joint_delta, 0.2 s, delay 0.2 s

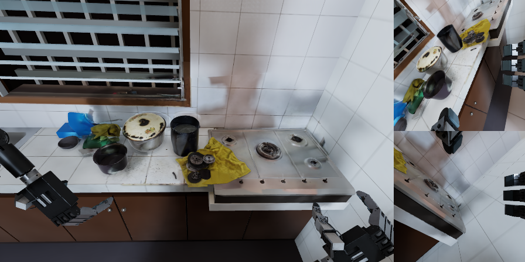R joints 96 -72 -122 -48 85 -126 -8, 391 -468 225, 94 1 -35, -2 100 -4, 114, tips -112 -40 144, -162 -174 131, -137 -196 131, -110 -215 122. L joints -90 -36 -128 100 -93 -136 -33, 457 443 220, 92 0 -39, -12 -95 -28, 114, tips -112 41 144, -162 175 129, -136 196 130, -110 216 121. Torso joints 137. Base. Camera 39 2 823, 79 0 -61, 1 -100 1

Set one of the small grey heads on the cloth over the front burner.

Lt500500500m500499500r500500500 B517510497
